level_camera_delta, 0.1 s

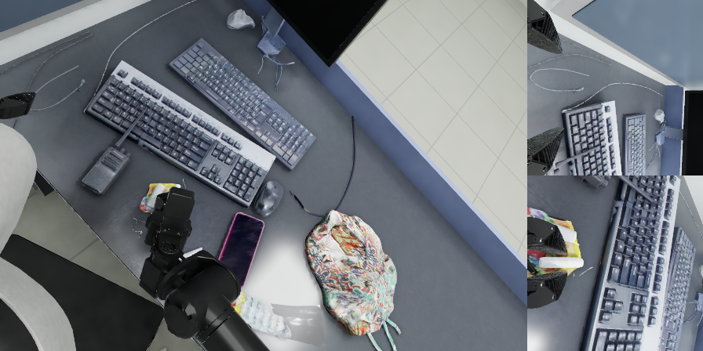R 82 829 251, 12 67 73, 99 0 -16, 23. L -241 675 405, 45 58 68, 84 0 -55, 92. Camera 848, 32 88 36, 94 -35 0

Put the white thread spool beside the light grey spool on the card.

R513454499501498500506
